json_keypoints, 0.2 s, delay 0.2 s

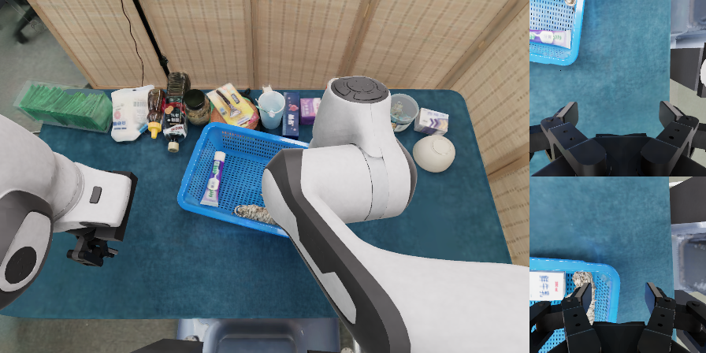R 399 -113 227, -23 1 -97, -97 7 23, 56. L 329 250 314, 0 1 -100, -100 0 0, 85. Camera 231 -21 843, 37 3 -93, 7 -100 0
{"right": {"points": [426.7, -114.4, 343.7, 436.4, -115.6, 218.1, 362.5, -109.9, 235.4]}, "left": {"points": [329.2, 249.7, 434.4, 276.5, 250.3, 314.4, 381.5, 250.4, 314.3]}}

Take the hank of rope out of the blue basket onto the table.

{"right": {"points": [468.3, -64.2, 301.6, 466.2, -62.8, 175.8, 394.8, -53.3, 200.0]}}
